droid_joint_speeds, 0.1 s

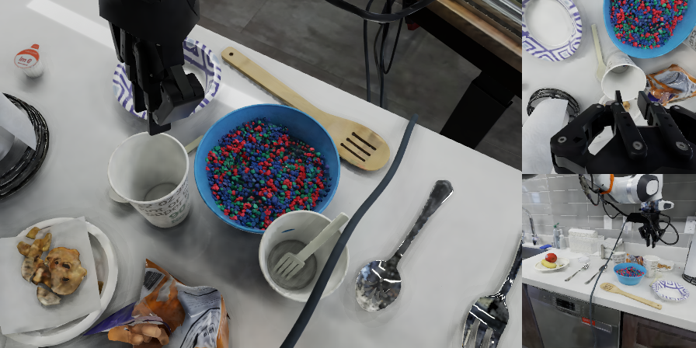R joints -16 32 8 -75 -3 121 1, 764 -137 194, 22 -3 -97, 17 99 1, 29. Camera 853 121 559, -30 -34 -89, -75 66 -1

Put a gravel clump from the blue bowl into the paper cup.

[-0.01, 0.00, 0.02, 0.00, -0.01, 0.00, 0.00, 0.68]
